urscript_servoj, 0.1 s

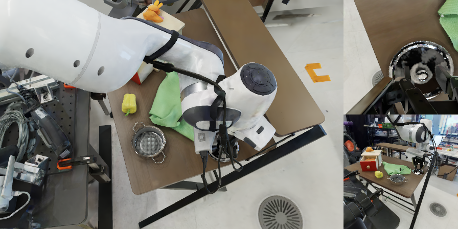R joints -15 62 11 -71 -13 131 1, 737 -87 22, -2 0 -100, 3 100 0, 43. Camera 564 -344 749, 4 45 -89, 100 -7 1
servoj([-0.2531, 1.0771, 0.1840, -1.2330, -0.2281, 2.2845, 0.0255])
rq_move(133)

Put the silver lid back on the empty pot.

servoj([-0.2471, 1.0904, 0.1787, -1.2185, -0.2318, 2.2983, 0.0245])
